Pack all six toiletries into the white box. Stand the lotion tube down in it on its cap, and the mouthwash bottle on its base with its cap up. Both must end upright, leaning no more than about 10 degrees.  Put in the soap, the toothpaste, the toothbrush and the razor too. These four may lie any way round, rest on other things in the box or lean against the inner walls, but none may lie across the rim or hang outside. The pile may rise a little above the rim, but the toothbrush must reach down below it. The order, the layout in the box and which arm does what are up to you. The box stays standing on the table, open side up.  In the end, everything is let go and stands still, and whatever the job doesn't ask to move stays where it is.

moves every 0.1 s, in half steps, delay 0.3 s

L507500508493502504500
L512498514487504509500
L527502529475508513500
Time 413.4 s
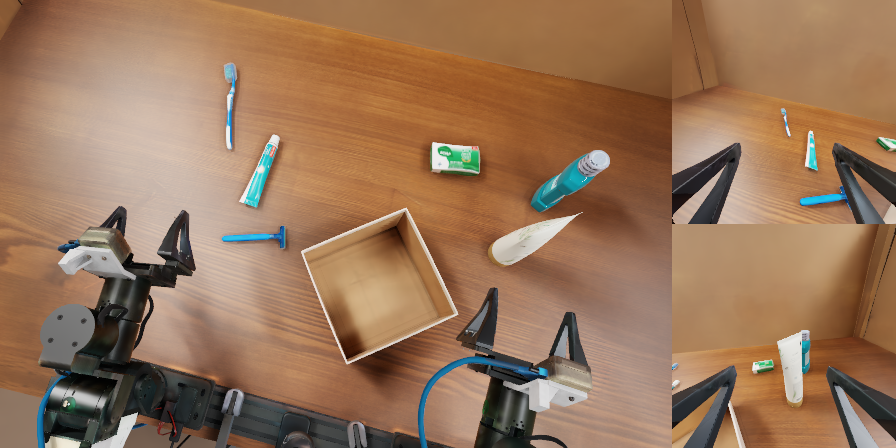C575 R561636261531495595595507469097 L434650295512511599598482490097

L540490540473512517500
L553498555461516521500
L560508565452518524500
L576512577447524524483
L587516585444528523483
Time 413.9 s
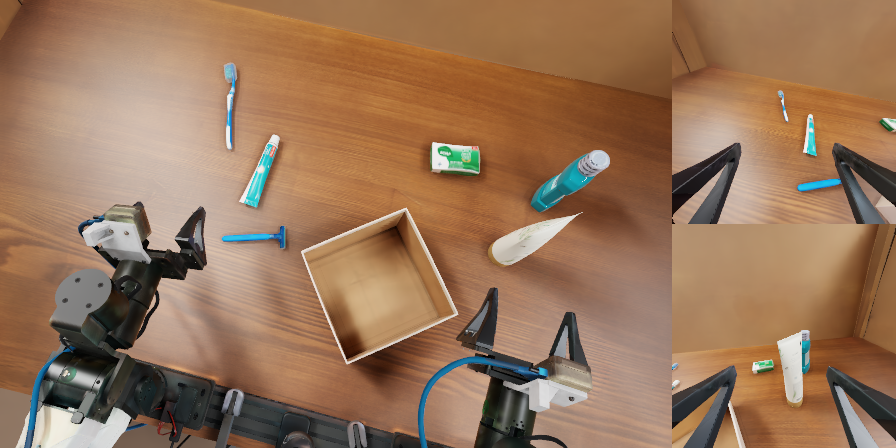C575 R561636261531495595595507469097 L439657299516534593598486488097

L591522592443528524471
L593522595444528523479
L586522592451524520490
L581526586458522516500
L556530570472514511500
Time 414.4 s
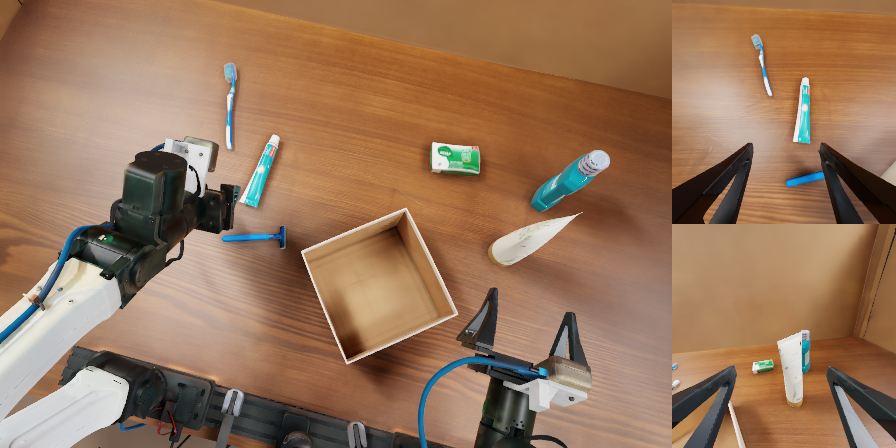C575 R561636261531495595595507469097 L453668312516579559597497478065

L536534558482508505500
L518518533492504502500
L514502522
L511488517
L511484517504504495500
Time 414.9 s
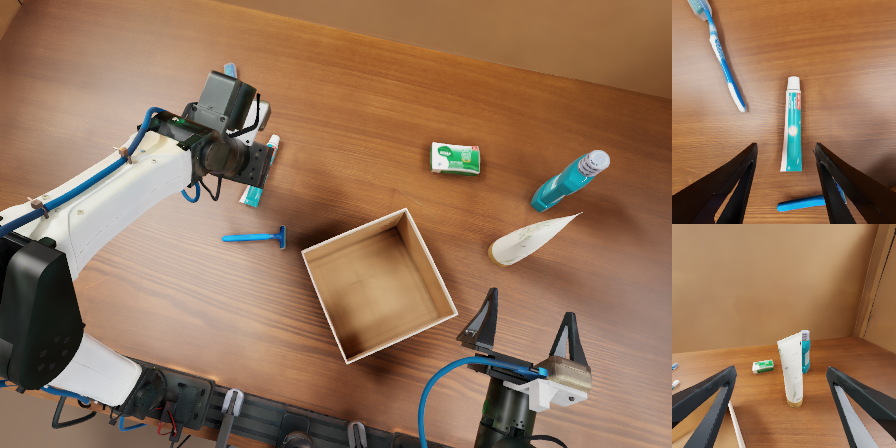C575 R561636261531495595595507469097 L462679325509595531595501470061

L510488515
L512488514
L510490510
L506496506
hold
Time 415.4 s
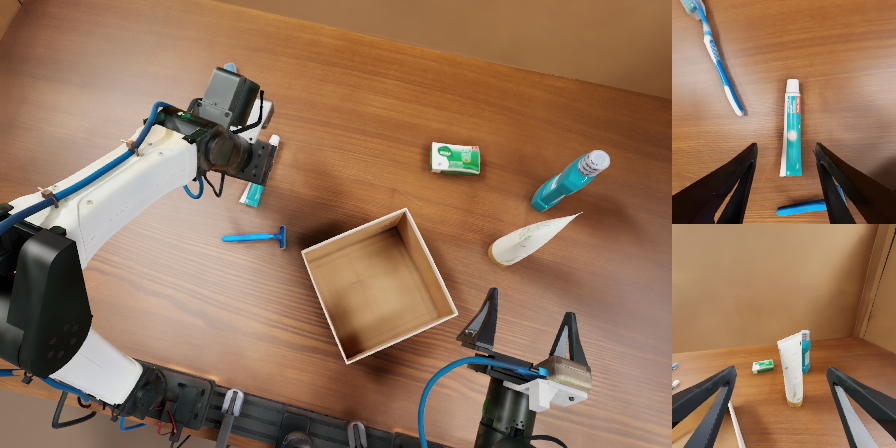C575 R561636261531495595595507469097 L463679326509595531595501469061

hold
hold
hold
hold
L500530491496500502500
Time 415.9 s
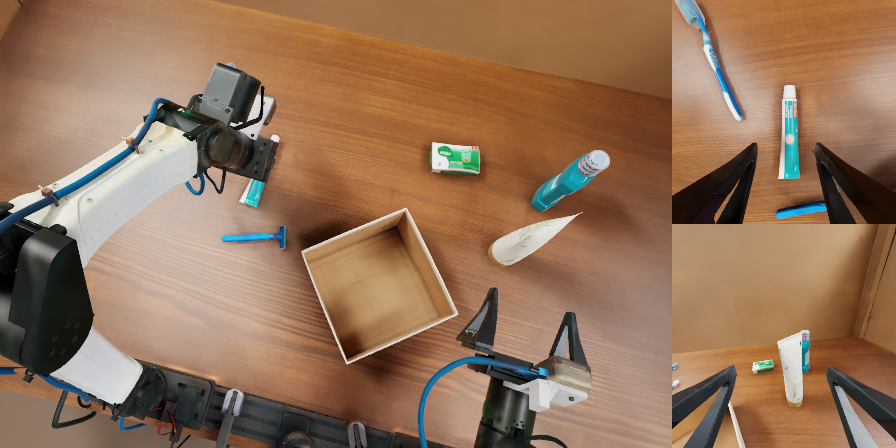C575 R561636261531495595595507469097 L464678327511594531595500468061

L502562483493500504500
L502580483493500504500
L499588478491500505500
L504560491496500502500
L509534504500500500500
L507516501
L505510497
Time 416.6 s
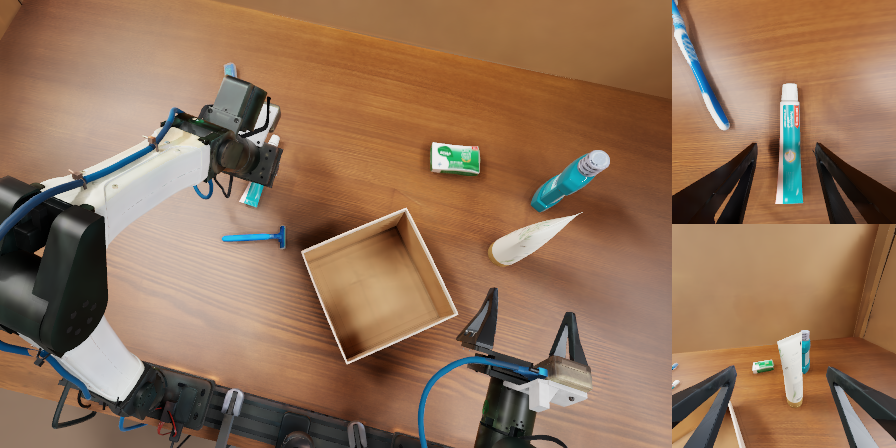C575 R561636261531495595595507469097 L465688328511595531595500468061

L505504497
L506502499
L506502499
L505504497
L503504496
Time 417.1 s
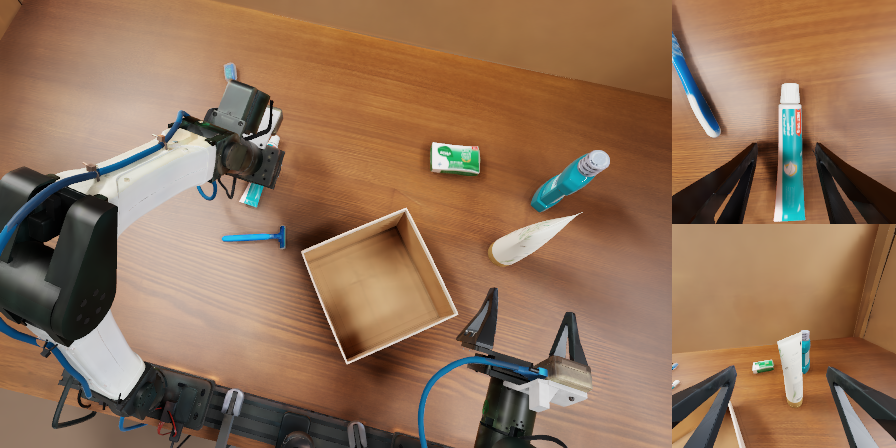C575 R561636261531495595595507469097 L465690329511595530595500468061

L500504496
L497504495
L497504495
L497504495
L497504495
L497504495
L498504496
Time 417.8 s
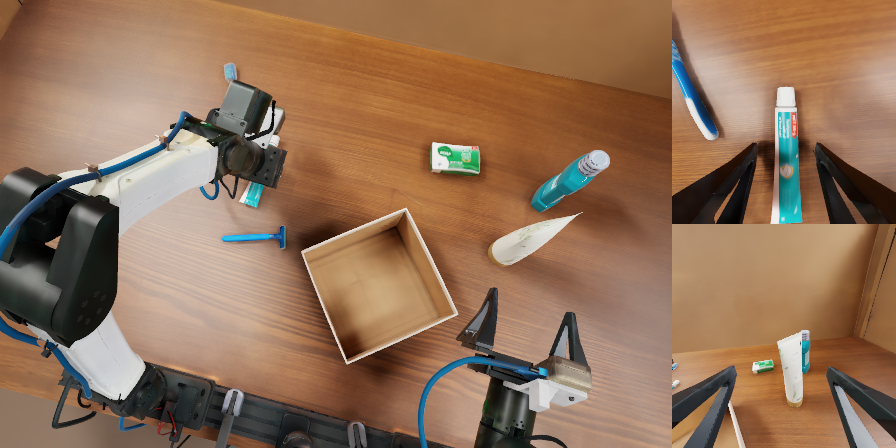C575 R561636261531495595595507469097 L466690329511594531595500468061

L496502497
hold
hold
hold
hold
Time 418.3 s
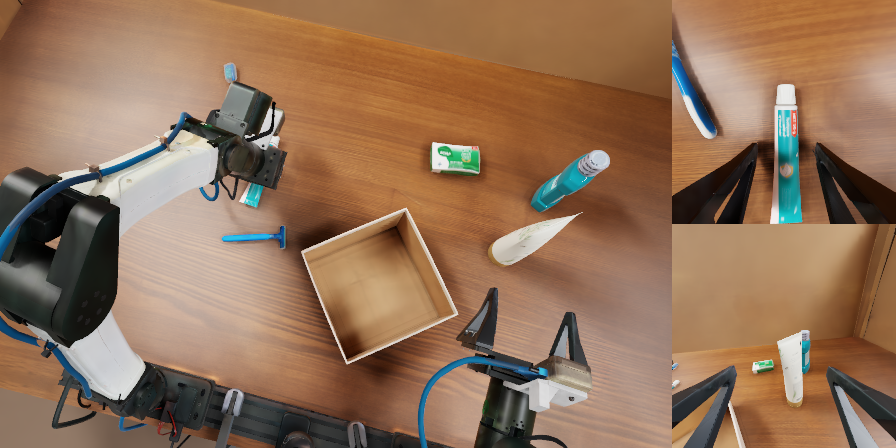C575 R561636261531495595595507469097 L466691329511595531595499468061

L500500500503500501460
L500500500502500499460
L500498500500500500460
L501498497500502500477
L502498499500502500480
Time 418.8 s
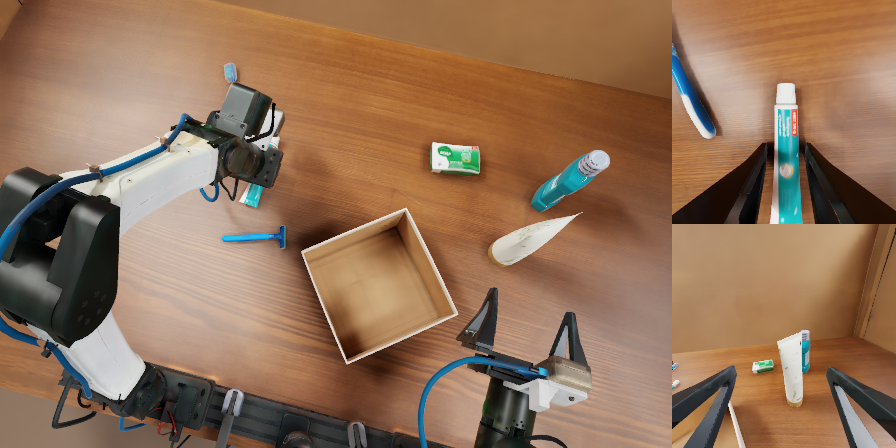C575 R561636261531495595595507469097 L466691329511594531595500468031

L500498500500500500481
L502498499500500500481
L507474512505500497490
L513448527513500495490
L510424527513500495490
L509402525513498495490
L513380525517494493490
L519370522521490493490
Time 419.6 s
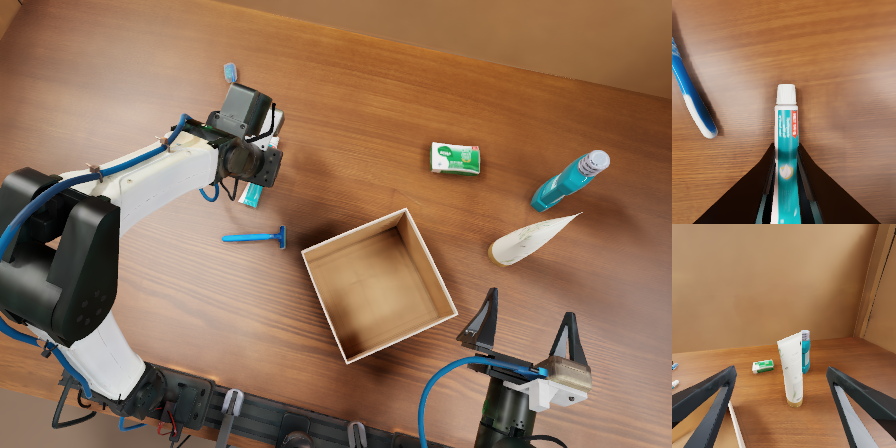C575 R561636261531495595595507469097 L466691328510595531595500468020

L530402493511496496490
L537438468504502498490
L528462480
L514466501506500499490
L500466513508496498490
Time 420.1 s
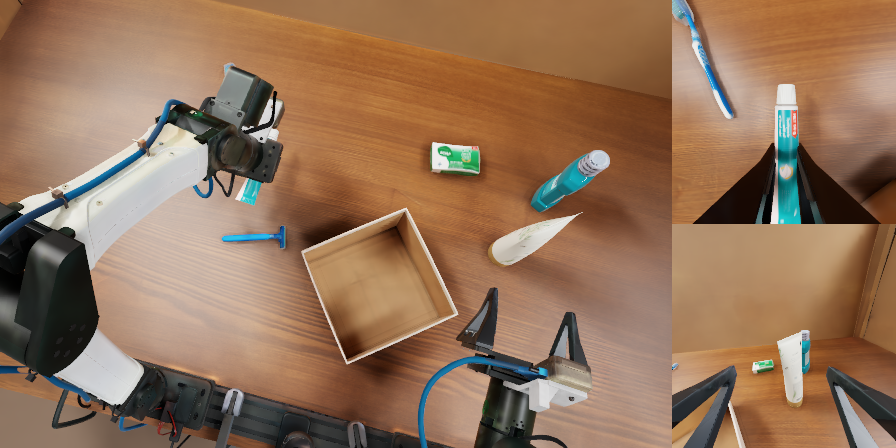C575 R561636261531495595595507469097 L468678324510595529595500468020

L501466518510496497490
L503464521511496496490
L502464520511496496490
L502466520511496496490
L502472517510498497490
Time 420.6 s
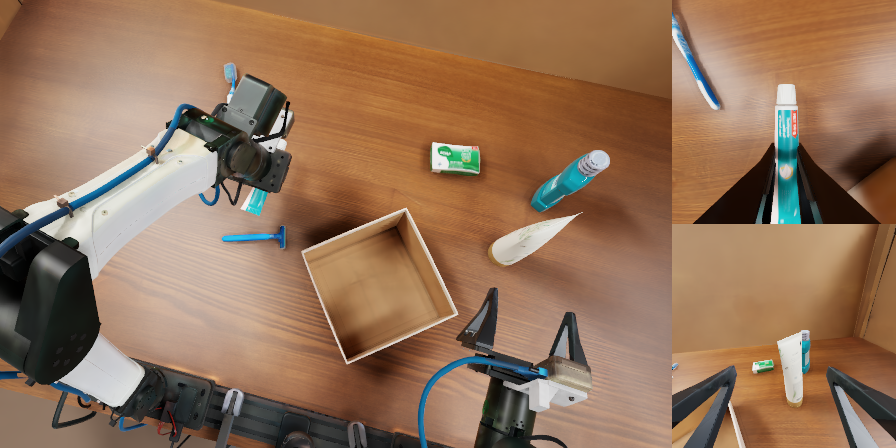C575 R561636261531495595595507469097 L471678320510596526594500466020

L500484513506498499490
L499496507
hold
hold
hold
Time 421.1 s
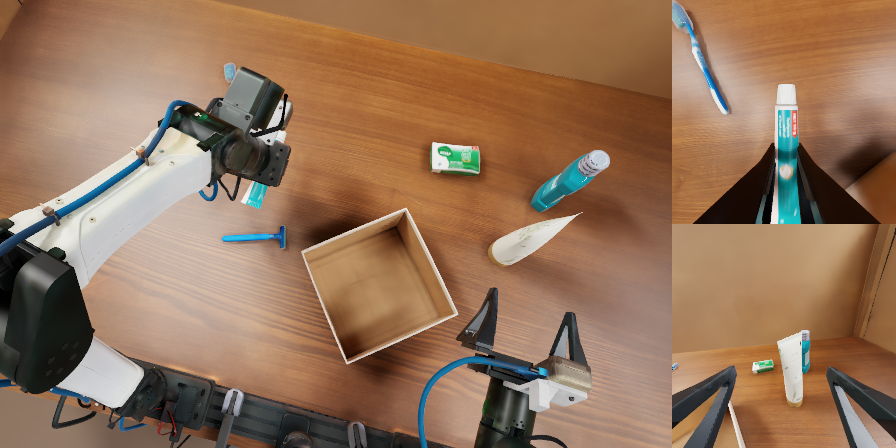C575 R561636261531495595595507469097 L471673322511594531594500467020

hold
L524482478498522496490
L547462456497542495490
L572442427496566493490
L592428409499582489490
L595432398498592488490
L592440393496594489490
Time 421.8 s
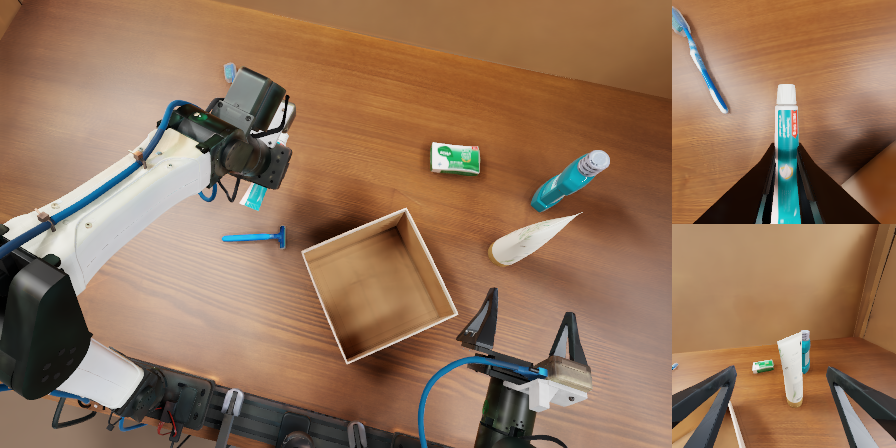C575 R561636261531495595595507469097 L473671320513595529592500460020

L589450392495596491490
L589454392495598491490
L588476390493598492490
L587498389490598494490
L585514383486596496490
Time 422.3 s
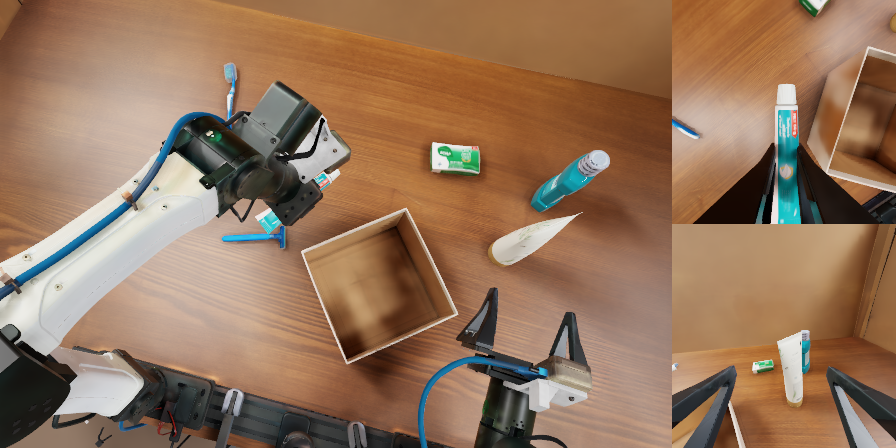C575 R561636261531495595595507469097 L489658301529594516558496419020

L584524382486594499490
L578534385485588501490
L574534389487584500490
L561542403487570500490
L549550414485558501490
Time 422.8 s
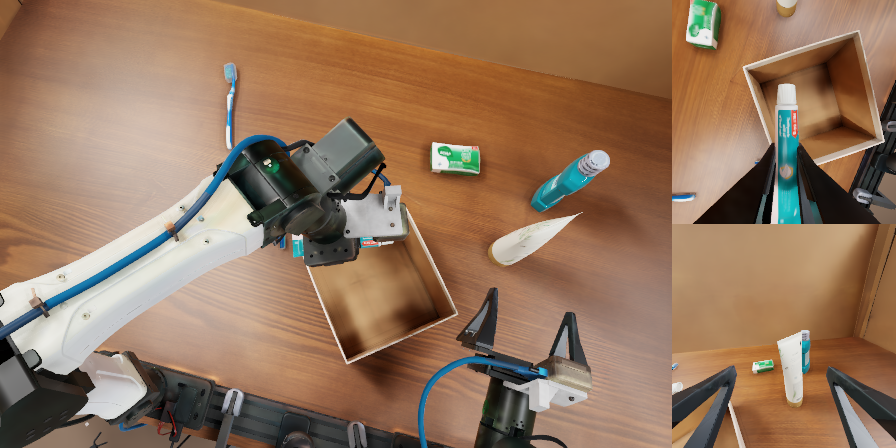C575 R561636261531495595595507469097 L506654281534594495504493400020

L524578430483542507490
L505600443482530510490
L494612455484518509490
L480618459482514512490
L478616460483510511490
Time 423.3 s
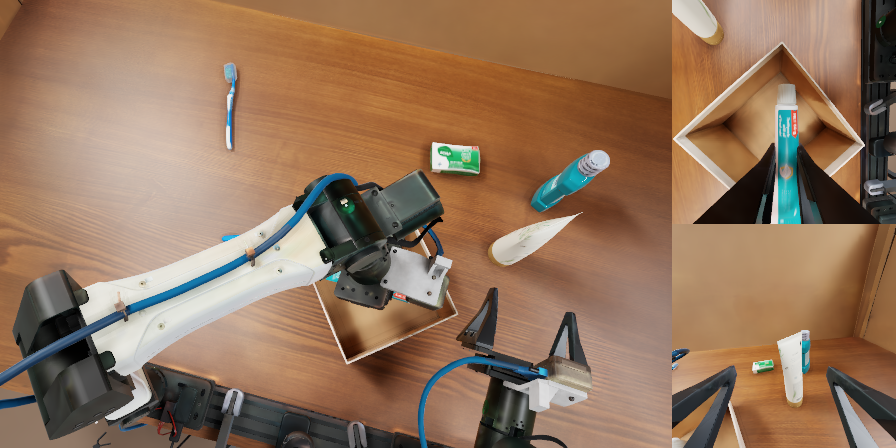C575 R561636261531495595595507469097 L517661268529594481468491406020

L479612461483510511490
L477610462483508511490
L475612462483508511490
L485582472489506506490
L495550482494504501490
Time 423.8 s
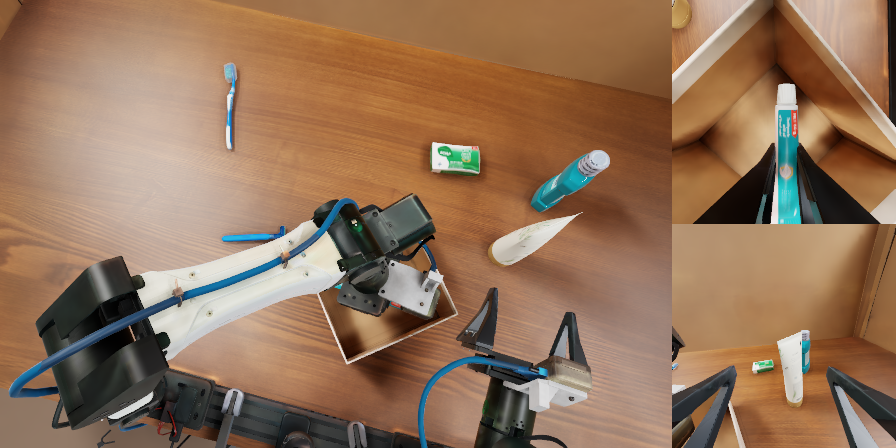C575 R561636261531495595595507469097 L517677267528594480464491407020

L496530484494504501490
L489530479492504507490
L482532476490504507490
L482530476490504507490
L482532476490504507490
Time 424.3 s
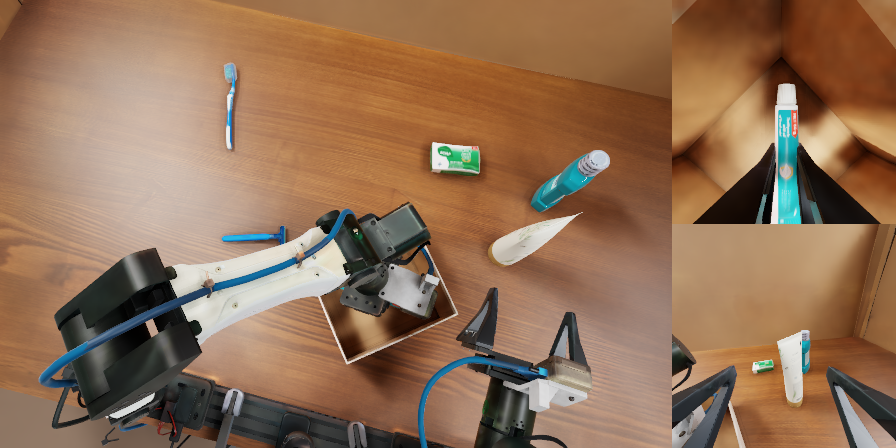C575 R561636261531495595595507469097 L519685267531593482464493407020

L482532476490504507490
L485528476490504507490
L489522481492504507490
L494512485495502503490
L497504490
L499502494
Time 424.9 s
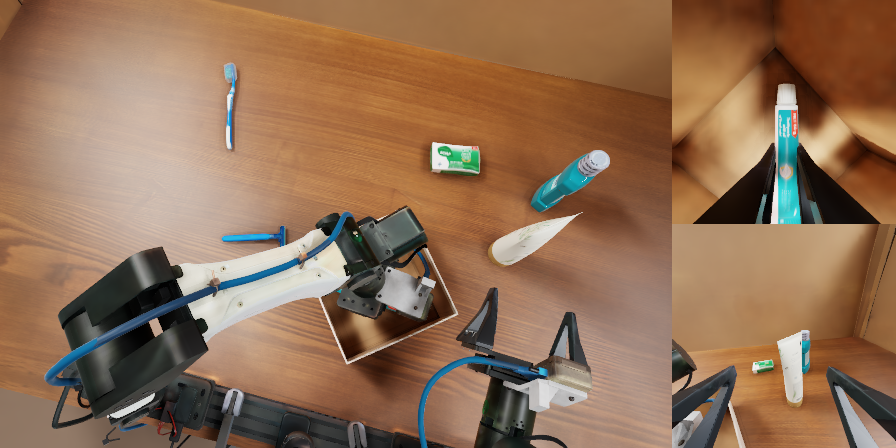C575 R561636261531495595595507469097 L518687266528594480464491407020

hold
hold
hold
hold
L514476508503500494516
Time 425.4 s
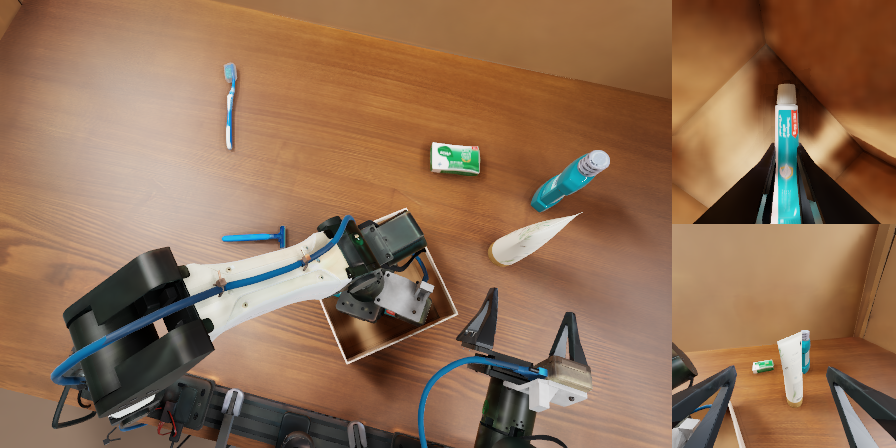C575 R561636261531495595595507469097 L517688264527594478463489408020

L526454515507500487516
L524428514507500487513
L521402514507500487500
R498496501 L518368513507496487500
R498492501499500498500 L519342515508492486500
R481496508490492490500 L510346531511482487500
R460498515481484478500 L499362544515474490500
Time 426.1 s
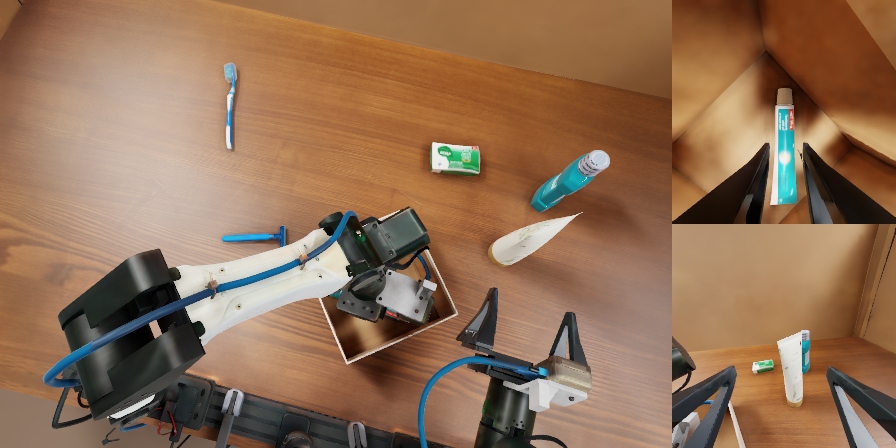C575 R561636261531495595595507469097 L517683264526594477463487408034

R428496523473468471500 L471384573513456495500
R408486527471460468500 L451394597513442500500
R387484532468448467500 L429406630514426501500
R375490534467442465500 L418412642516418500500
R371492534465440465500 L411450646513414507500
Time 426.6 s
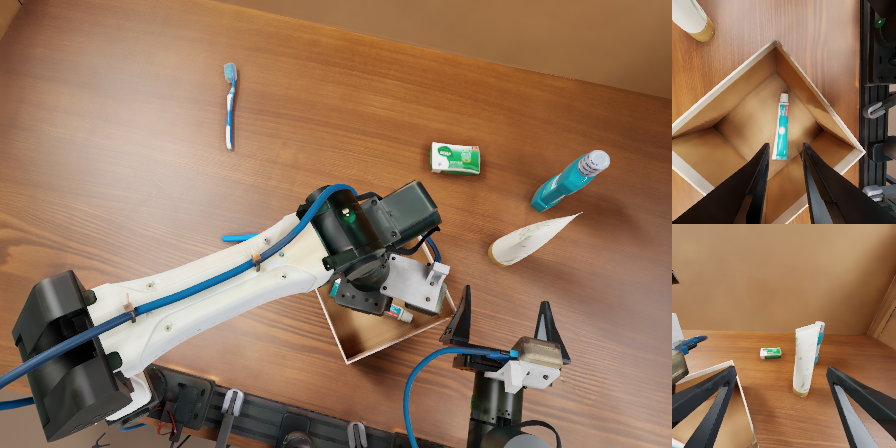C575 R552641264519507598598495482097 L515661267529594480474488404034

R366494534465438465500 L407482651507412512500
R364492535467438465493 L401500652505410513506
R363490533468438467493 L400510655504408511506
R362492534469438469481 L397518654505408513508
R361490537470436471484 L398518656507408512505
